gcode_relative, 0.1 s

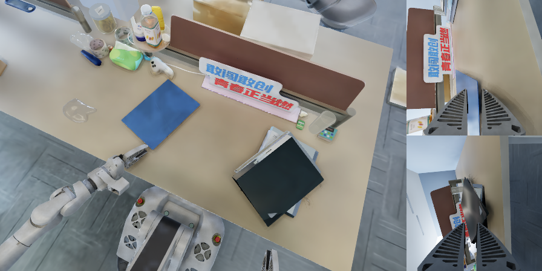R 203 -385 113, 96 14 -25, -27 17 -95, 24. L 361 225 33, 87 -28 -40, -39 11 -92, 30. Base. Camera 211 -126 949, 32 14 -93, 41 -91 0

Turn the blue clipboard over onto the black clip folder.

T1 G91 G1 X0.0 Y0.0 Z0.0 A0.0 B0.0 C0.0 S25.3
T2 G91 G1 X0.0 Y0.4 Z-2.4 A-0.1 B0.0 C0.1 S29.4
